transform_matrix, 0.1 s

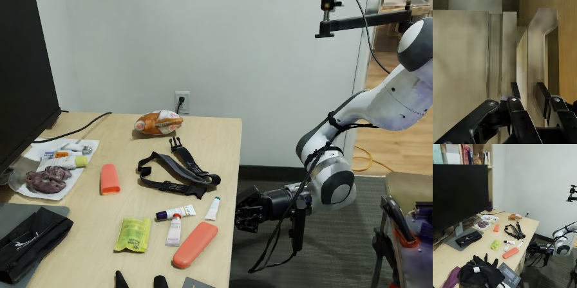R 483 -291 -95, 87 50 -1, 1 0 100, 24. Camera 315 563 631, 18 -84 -51, -98 -21 0
matrix: -0.498 0.014 0.867 0.483 0.867 -0.005 0.498 -0.291 0.011 1.000 -0.009 -0.095; gripper: 0.024

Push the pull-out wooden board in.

matrix: -0.493 0.001 0.870 0.487 0.870 -0.005 0.493 -0.291 0.005 1.000 0.001 -0.103
